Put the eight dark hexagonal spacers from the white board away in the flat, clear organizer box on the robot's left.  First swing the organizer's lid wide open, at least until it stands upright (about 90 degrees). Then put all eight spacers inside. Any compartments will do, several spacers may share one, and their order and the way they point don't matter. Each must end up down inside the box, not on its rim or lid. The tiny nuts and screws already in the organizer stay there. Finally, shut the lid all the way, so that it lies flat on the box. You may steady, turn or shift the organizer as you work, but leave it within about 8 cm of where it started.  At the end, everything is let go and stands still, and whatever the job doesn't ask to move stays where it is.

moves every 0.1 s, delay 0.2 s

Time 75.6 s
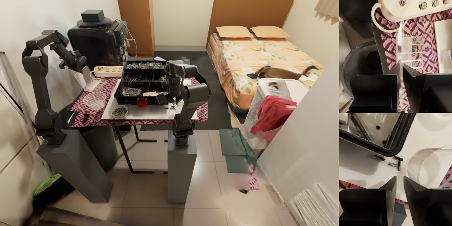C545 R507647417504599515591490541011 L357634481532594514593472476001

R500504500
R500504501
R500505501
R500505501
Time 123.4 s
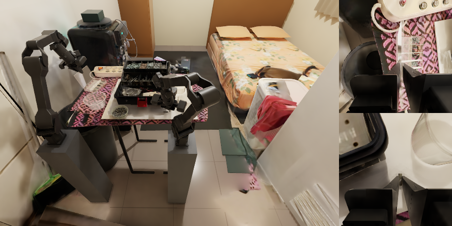C545 R500654416510594533594502465004 L357634481532594514593472476001

R499488496
R498485496
R499490497
R499490497500498500496
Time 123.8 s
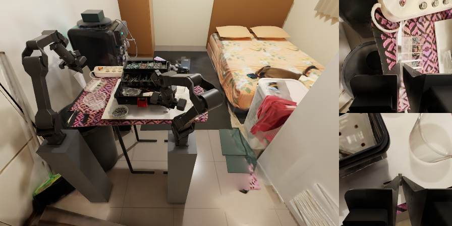C545 R500650415510594533594502466004 L357634481532594514593472476001

R499488496500497500496
R498485496500496500496
R498488496499497500496
R498488496499495500496
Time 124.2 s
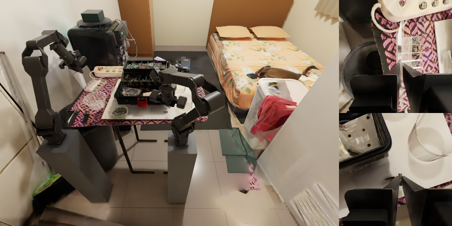C545 R499645413510594533595502468004 L357634481532594514593472476001

R498486497499494500496
R498485497499492500496
R498488497499494500496
R498488497498494499496
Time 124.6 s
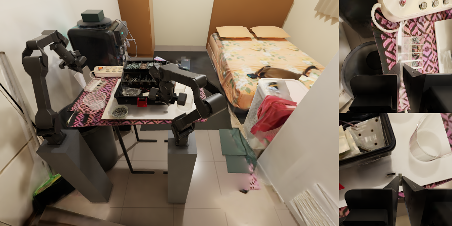C545 R498640412507594532597501475004 L357634481532594514593472476001

R498486497498493499496
R498485498498492499496
R498490498499494500496
R498490499498493500496
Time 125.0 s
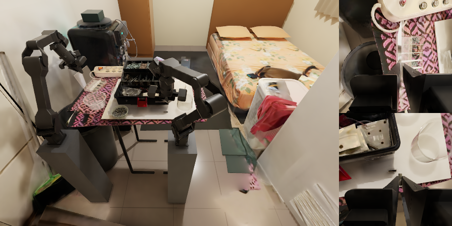C545 R498635411505595531599500484004 L357634481532594514593472476001

R497488499498492500496
R497485499498491499496
R497486500498490499496
R497486502498489499496
